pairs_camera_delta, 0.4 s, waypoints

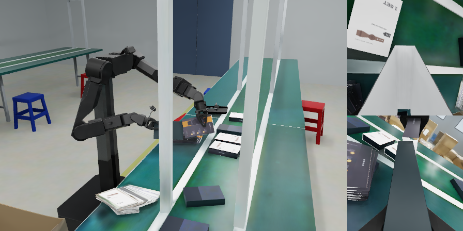R -72 73 1808, 93 35 -4, -2 -8 -100, 30. L 179 58 1774, 20 97 -12, -19 -8 -98, 34. Camera 832, 0 -94 -34

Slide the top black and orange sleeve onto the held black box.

R: position x=+12 y=-11 z=+6 rotation rx=+0.9 ry=+8.2 rz=-2.1 grip=-30 | L: rotation rx=+0.4 ry=+0.0 rz=+0.7 grip=-3
